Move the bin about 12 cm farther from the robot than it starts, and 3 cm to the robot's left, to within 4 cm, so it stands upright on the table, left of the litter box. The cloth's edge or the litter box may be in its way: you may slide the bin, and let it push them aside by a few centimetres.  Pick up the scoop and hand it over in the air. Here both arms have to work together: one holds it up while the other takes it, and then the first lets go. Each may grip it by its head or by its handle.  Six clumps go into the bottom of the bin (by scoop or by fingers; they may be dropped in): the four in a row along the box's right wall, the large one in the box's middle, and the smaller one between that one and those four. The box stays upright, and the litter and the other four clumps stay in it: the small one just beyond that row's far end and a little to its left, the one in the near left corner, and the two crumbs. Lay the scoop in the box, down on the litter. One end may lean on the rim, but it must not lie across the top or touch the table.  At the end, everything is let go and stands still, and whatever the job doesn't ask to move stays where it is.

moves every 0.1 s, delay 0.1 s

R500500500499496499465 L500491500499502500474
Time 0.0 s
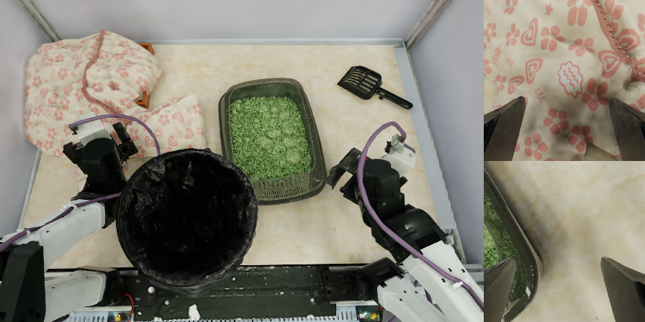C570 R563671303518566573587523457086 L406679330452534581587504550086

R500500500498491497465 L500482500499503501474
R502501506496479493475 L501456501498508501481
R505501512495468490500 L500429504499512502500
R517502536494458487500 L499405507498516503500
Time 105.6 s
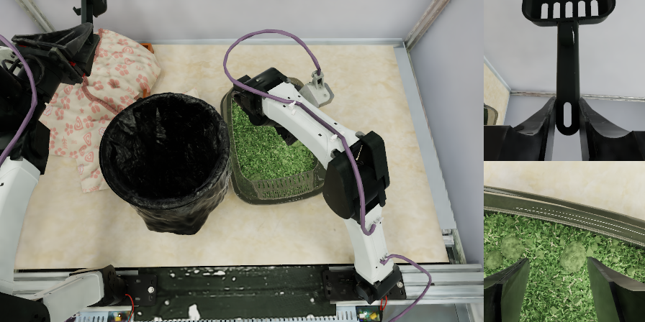C570 R536675341571563532540502408059 L429604352525502597494400503022

R505537490500503501500
R503540496502502502500
R500538501504501504500
R499530503504501504500
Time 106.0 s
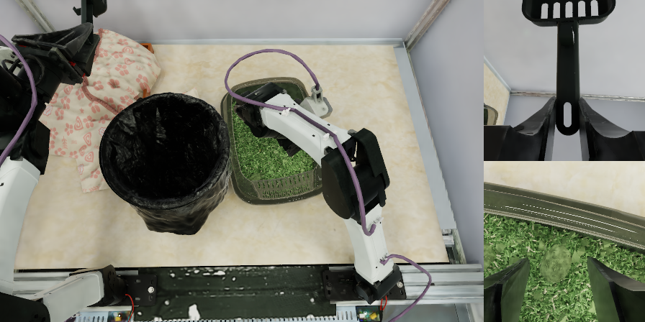C570 R539685337574562528538497408059 L429604352525502597494400503022

R498526503504501504500
R497517504503500503500
R497512502502500503500
R497509502
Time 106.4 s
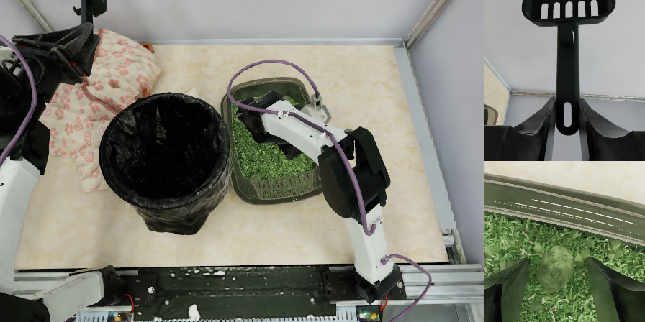C570 R539691338572562530537501407059 L429604352525502597494400503022

R498508500
R499507499
R499507499
R499506498
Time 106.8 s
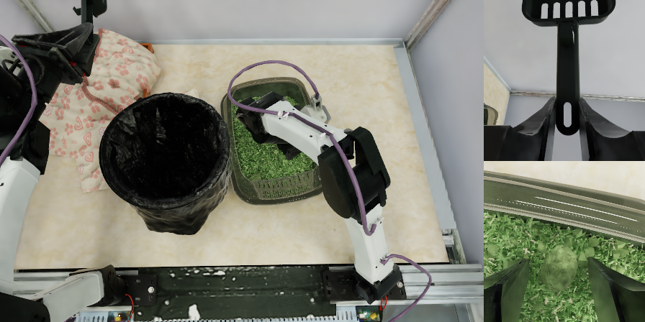C570 R539692338572562530537502407059 L429604352525502597494400503022

R499505499
R499504499
R499504499
R499504499
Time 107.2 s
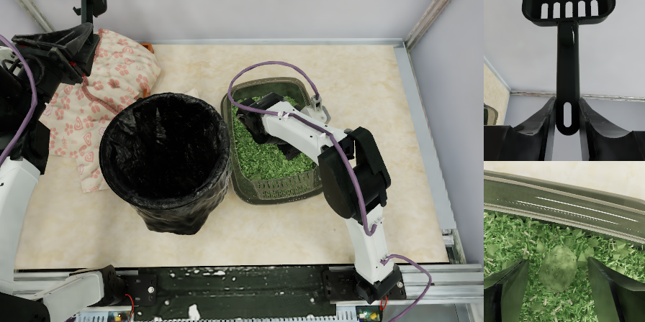C570 R539692338572562531538502407059 L429604352525502597494400503022

R499504499
R499504499
R499504499
R499504499
R499504499
R499504499
R499504499
R499504499500501501460
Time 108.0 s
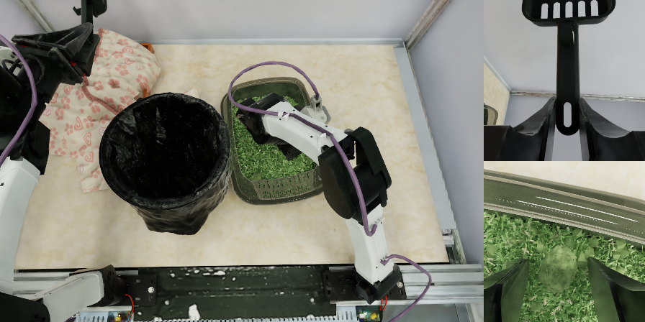C570 R539692338572562531538502407059 L429604352525502597494400503022

R499504499500501501460
R498503501501501501460
R496503502501501502464
R496503503501501502464
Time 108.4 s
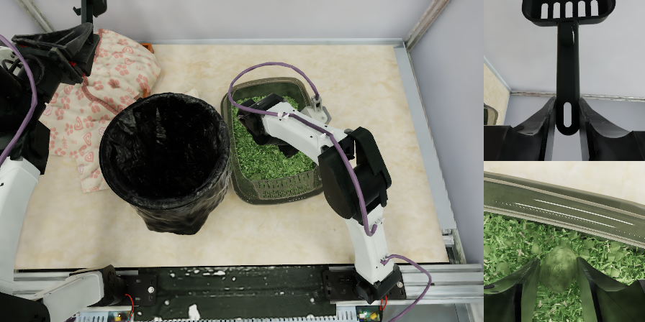C570 R540692337573562530538500408037 L429604352525502597494400503022

R496503502501501502464
R496503502
R497503502
R497503502
R497502502
R497503502
R497502502
R497503502
R497502502
R497502502
R497502502
R497502501
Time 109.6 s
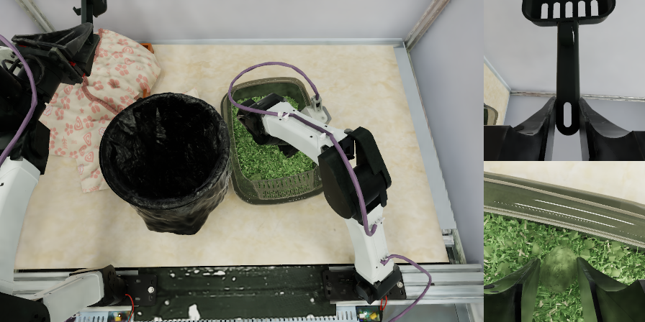C570 R540692337573562530538500407037 L429604352525502597494400503022

R497502501
R498502500
R498502500
R498502500
R498502500
R498502500
R498502500
R499502500
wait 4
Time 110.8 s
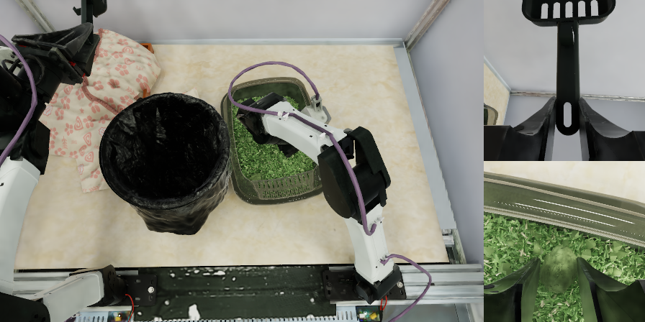C570 R540692338573562530537501407037 L429604352525502597494400503022

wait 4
R498492501
R497483502
R495464503
R495446502500498499490
R502428497499483494490
R509418489497469489490
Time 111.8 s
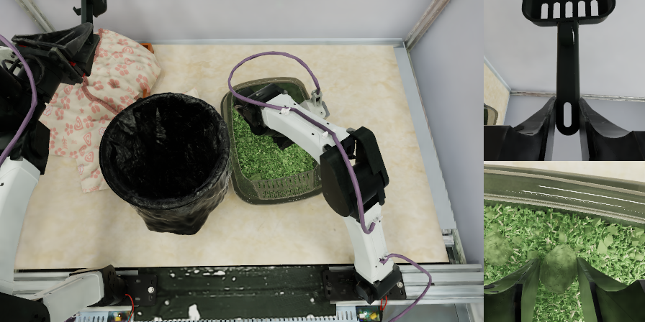C570 R535688343567567531534510406037 L429604352525502597494400503022

R513411485498453486490
R510402491502443486490
R502396496506438486490
R494397498507436484490
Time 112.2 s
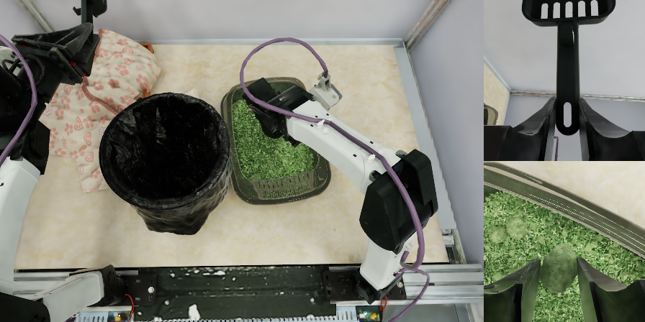C570 R535669339551568553564510424037 L429604352525502597494400503022

R481400490505441483490
R471400482504446483490
R462399474503451484490
R458400471504457486490
